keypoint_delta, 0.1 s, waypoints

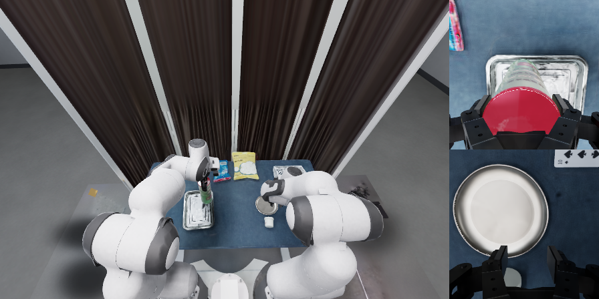R 273 1067 503, -8 100 -2, 99 8 -9, 42. L -133 921 560, 0 100 0, 11 0 -99, 64. Camera 1150, -2 75 66, 100 3 0

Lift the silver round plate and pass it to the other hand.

R520532531503499504489501508 L500500500496500539504500459
